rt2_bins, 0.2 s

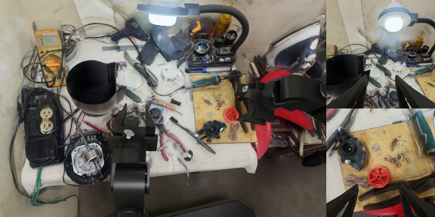R 584 -152 79, 16 37 -92, 93 -37 2, 65. L 594 162 207, 96 -23 -17, -23 -97 0, 44. Base. Camera 395 176 716, 34 -14 -93, -21 -97 7

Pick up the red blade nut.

0 129 128 101 130 132 129 86 128 127 127 127 130 127 140 128 128 128
